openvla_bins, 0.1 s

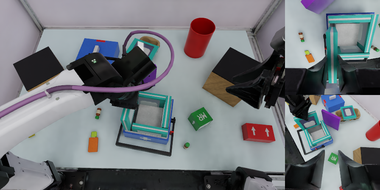R 222 -28 427, -74 -31 59, 58 -73 36, 34. L -43 23 564, 11 4 99, 98 16 -12, 20. Camera 707, -1 -45 -89

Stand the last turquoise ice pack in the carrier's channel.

128 128 128 128 128 128 98 127 130 131 126 126 129 0
